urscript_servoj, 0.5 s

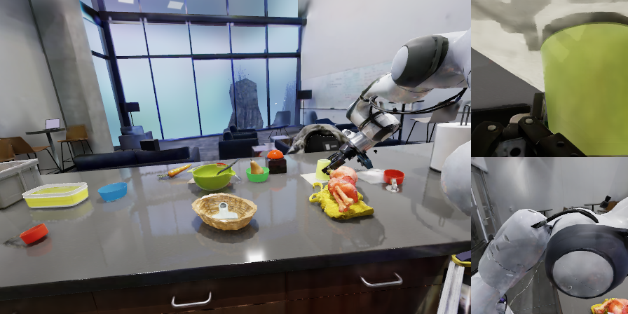R joints -62 45 7 -84 52 116 -118, 534 -493 47, 63 42 -65, -53 85 4, 67. Camera 107 413 387, 74 -62 -26, -66 -75 -7
servoj([-1.0763, 0.7905, 0.1182, -1.4640, 0.9140, 2.0214, -2.0622])
rq_move(52)

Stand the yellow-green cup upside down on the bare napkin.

servoj([-1.0821, 0.8210, 0.1209, -1.4233, 0.9396, 2.0121, -2.0915])
rq_move(174)
